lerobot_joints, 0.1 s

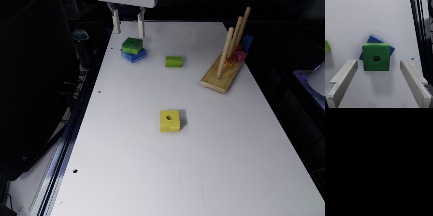R joints -15 36 -2 -94 3 131 -45, 663 -202 100, 1 0 -100, 95 -32 1, 78. Camera 566 465 412, -3 -69 -73, -100 2 1
{"j1.pos": -15.3, "j2.pos": 35.8, "j3.pos": -2.0, "j4.pos": -93.5, "j5.pos": 2.7, "j6.pos": 131.0, "j7.pos": -45.2, "grip.pos": 100}

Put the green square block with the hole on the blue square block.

{"j1.pos": -15.2, "j2.pos": 33.1, "j3.pos": -2.3, "j4.pos": -95.6, "j5.pos": 2.4, "j6.pos": 129.4, "j7.pos": -45.0, "grip.pos": 100}
